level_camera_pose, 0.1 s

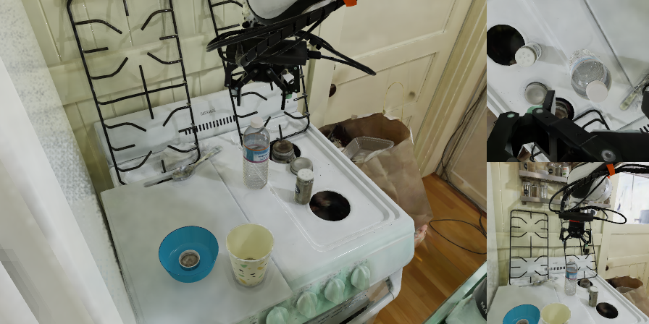R 35 436 661, -2 100 -2, -99 -2 13, 87. Camera 681, 0 67 74, 100 0 0
R509609415498600498401498513087

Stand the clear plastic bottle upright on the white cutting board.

R507609419501600500401501511087
